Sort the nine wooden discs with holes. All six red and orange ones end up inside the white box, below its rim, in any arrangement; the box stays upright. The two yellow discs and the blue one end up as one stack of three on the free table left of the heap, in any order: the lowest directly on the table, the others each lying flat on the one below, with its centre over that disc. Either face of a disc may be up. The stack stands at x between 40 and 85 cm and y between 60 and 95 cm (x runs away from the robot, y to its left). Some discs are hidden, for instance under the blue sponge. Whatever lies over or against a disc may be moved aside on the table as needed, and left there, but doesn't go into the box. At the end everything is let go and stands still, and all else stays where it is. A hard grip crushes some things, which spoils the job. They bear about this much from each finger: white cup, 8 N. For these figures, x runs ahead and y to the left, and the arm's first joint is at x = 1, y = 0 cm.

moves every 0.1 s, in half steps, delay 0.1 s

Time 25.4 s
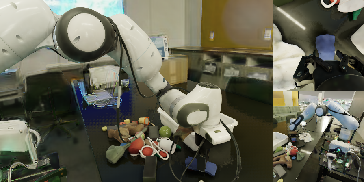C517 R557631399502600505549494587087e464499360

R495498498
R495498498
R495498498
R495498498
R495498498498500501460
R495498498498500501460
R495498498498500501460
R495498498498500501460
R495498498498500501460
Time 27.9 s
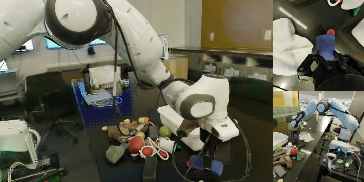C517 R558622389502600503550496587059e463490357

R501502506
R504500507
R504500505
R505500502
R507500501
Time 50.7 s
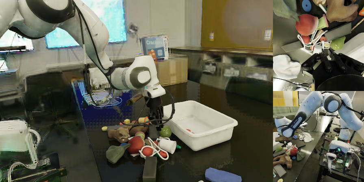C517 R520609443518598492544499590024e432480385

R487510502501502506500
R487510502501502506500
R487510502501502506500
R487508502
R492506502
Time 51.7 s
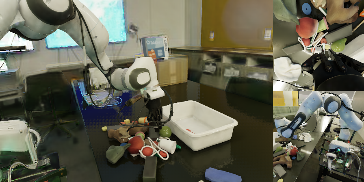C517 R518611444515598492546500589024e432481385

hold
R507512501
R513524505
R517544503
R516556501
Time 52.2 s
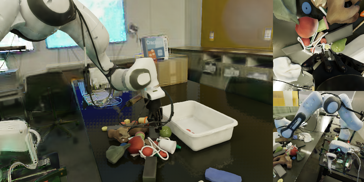C517 R518612444515598492546500589024e432482386

R514560502
R513552505
R511544508
R512534510
R510528511
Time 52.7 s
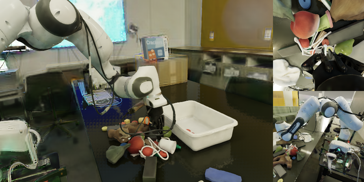C517 R520621442514598490546503589024e435489388

R510518511
R506516508
R504516507
R502518504
R502520504
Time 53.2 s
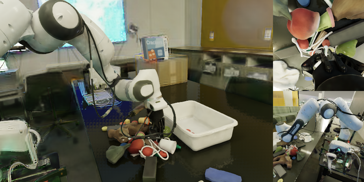C517 R520624442514598490546503589024e435491388

R502516504
R501510506
R501506506
R502504508
R502502508
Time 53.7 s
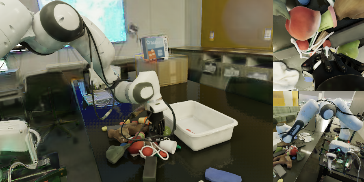C517 R520626441514598490546503589024e436492388

R502502508
R500502504
hold
R498502496
R496500497
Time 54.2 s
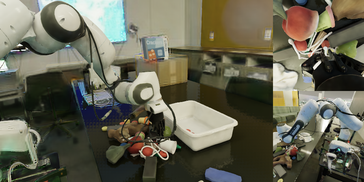C517 R521627443515599492546500589024e436492388

R496498497
R496498497
R496498497
R496498497
R496498497
R496498497
R496498497498500501476
R496498497498500501476
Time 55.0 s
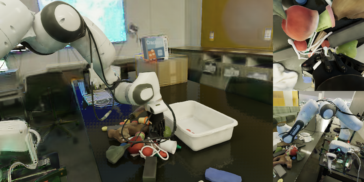C517 R521627442516599493546499589023e437492388

R496498497498500501479
R497498499498498501484
R497498499498498501484
R497498499498500501484
hold
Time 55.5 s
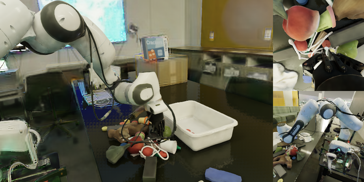C517 R520627442515599493545500589016e436492388

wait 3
R497484499
R496470502
R491434504
R486402507
R487398506
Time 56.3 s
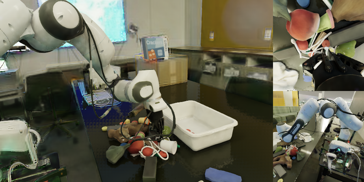C517 R519623443514599492545500589016e436490387

R487408502
R493440495
R497470490
R504490489
R506500490
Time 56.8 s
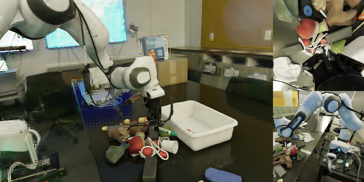C517 R517610444514599493544500590016e432480385

R508500494
R509498500
R508496503
R507498505
R504500505
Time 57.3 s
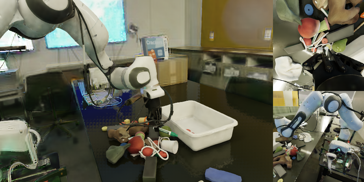C517 R517610443514599491546501589016e432480385

R504500505
R504502505
R504502505
R504502505
R504502505
R504502505
R504502503
R504502503
R503502501
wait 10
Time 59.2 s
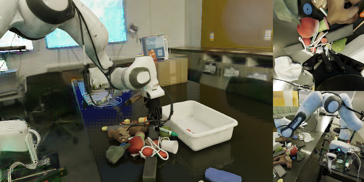C517 R518610443515598492546500589016e432480385

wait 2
R498496472500494500490
R498494441500490500490
R496492437500490500490
R488486417499486503490
R481474407500484504490
R474468401502482504490
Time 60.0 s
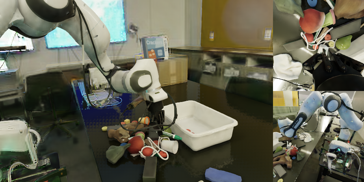C517 R520612436517598492543500590016e433479383

R470466392502482504490
R468466389502482504490
R464466391500482504490
R464468391501482506490
R464470391503480505490
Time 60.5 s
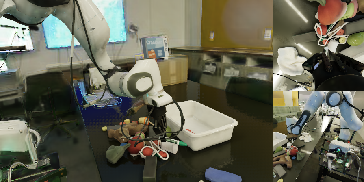C517 R521609419518598493535501594016e434470376

R466472394502480504490
R467488396502482504490
R469504399502482504490
R471514409504482503490
R478536428504486503490
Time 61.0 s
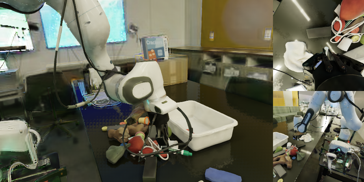C517 R521609400518598494526501596016e436465369

R482550449502488504490
R487556469502490504490
R490554480502492504490
R495550489501494502490
R499544494
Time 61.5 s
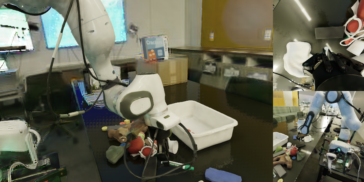C517 R520618392517598495522501598016e441467366

R502536499
R503530501
R503526501
R502524499
R502522499
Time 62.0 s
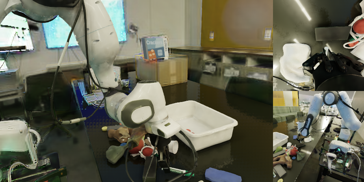C517 R520624391517598495521501598016e444472368

R501522497
R501518497
R499512498503498501517
R499508498503498501517
R496506497503498501517
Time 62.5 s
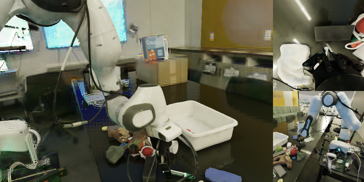C517 R521627391518598495521501598020e446474368

R495504498503498501508
R495504498
R495502498
R495502498
R496500497
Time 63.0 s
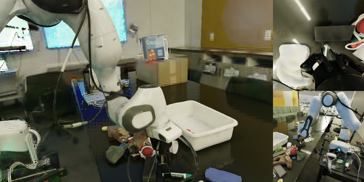C517 R521628391517598496520500598033e447474368

R496500497
R496498497
R496498497
R496498500
R496498500
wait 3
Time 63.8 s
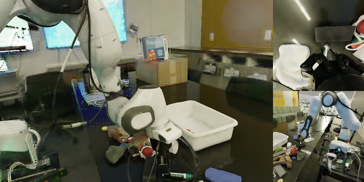C517 R521628391517598497520500598033e446474368

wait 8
R492460502
R486422503
R479392517497488504492
R472376529495476507492
R474402542491460509494
R480434545489450510500
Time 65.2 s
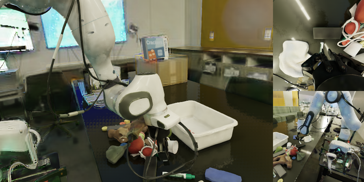C517 R519615396518598499514499599024e441466366

R488472544487446511500
R495498545486444511500
R503508552487442511500
R512512556487442511500
R519516557489442510500
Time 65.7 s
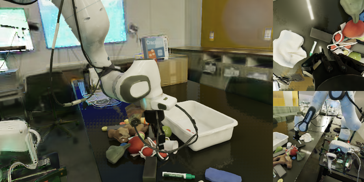C517 R515607407513599500480503598024e437462364

R523520556489442510500
R524524557490442507500
R524524557490442507500
R523524560491442509500
R523524560491442509500
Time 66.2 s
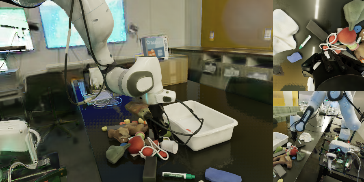C517 R515607418509600501447504584024e440465364

R525524561491442509500
R527524560491442509500
R525524561493442508500
R525524561493442508500
R525524541494460505500
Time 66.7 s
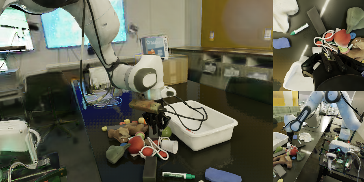C517 R515607430505600501420503560024e444470366

R525524537494464505500
R525524532495466503500
R522524532495466503500
R523522524495474503500
R520522519495476503500
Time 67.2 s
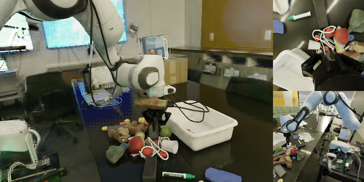C517 R516608438503600502408502540024e447474368

R521520516495480503500
R520520515495480503500
R520520515495480503500
R521520516495480503500
R520520515495482503500
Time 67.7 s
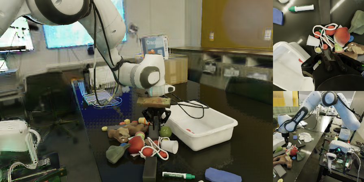C517 R516608442501600502404501528024e448477368

R520522508495488503500
R519522502495492503500
R519520498495496503500
R518520496494496501500
R518518496
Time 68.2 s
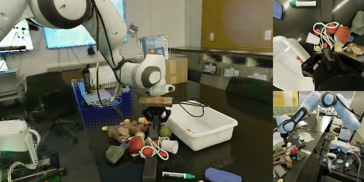C517 R516608444500600502403500523024e449479369

R518518496
R517516498
R513512500
R507506501
hold
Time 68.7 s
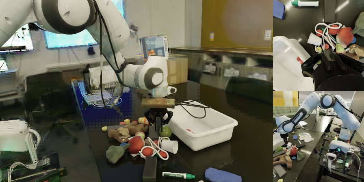C517 R518611443500600500402500521024e451481369

R499496503
R496494502
R497496499
R496496497
R496498497
